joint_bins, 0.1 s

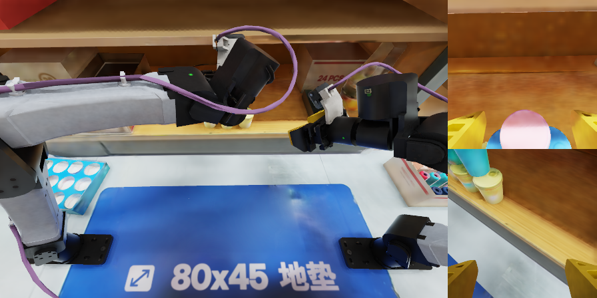R joints 38 58 42 -19 0 0, 258 -196 204, 65 51 -56, 62 -79 1, 71. L joints -66 115 105 -24 -62 -32, 339 -8 293, 97 0 -26, 1 -100 2, 69. Camera -82 -3 555, 60 2 -80, 1 -100 -1

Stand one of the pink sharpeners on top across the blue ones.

128 128 128 128 128 128 196 125 125 124 125 126 124 190
